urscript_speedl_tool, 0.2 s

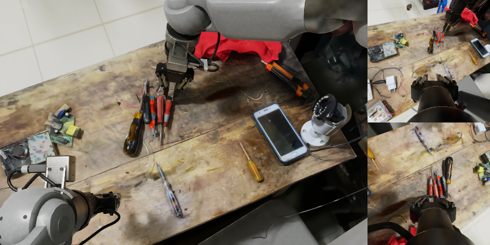R -37 913 466, -15 97 -18, -98 -13 11, 13. L -153 820 184, 18 93 33, 98 -18 -2, 29. Camera 941, 0 92 40, 100 0 0

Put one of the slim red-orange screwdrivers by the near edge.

speedl(in_tool([0.019, 0.019, -0.135, 0.00, 0.00, 0.00]), a=5) # right
rq_move(255) # right
speedl(in_tool([0.000, 0.000, 0.000, 0.00, 0.00, 0.00]), a=5) # left
rq_move(169) # left
